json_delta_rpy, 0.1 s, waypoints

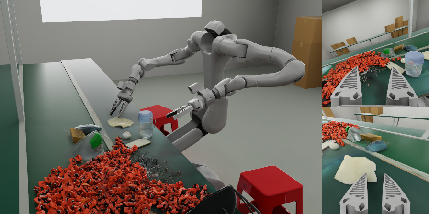R 528 -287 23, 59 41 -69, 57 -82 0, 59. L 363 268 191, 93 2 -36, -9 -95 -30, 119. Camera 958 1749 825, -32 -88 -34, -94 34 0

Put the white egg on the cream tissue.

{"right": {"position": {"x": -0.5, "y": -0.4, "z": 0.9}, "rotation": {"roll": 0.1, "pitch": 0.3, "yaw": 0.1}, "grip": 0.50}}
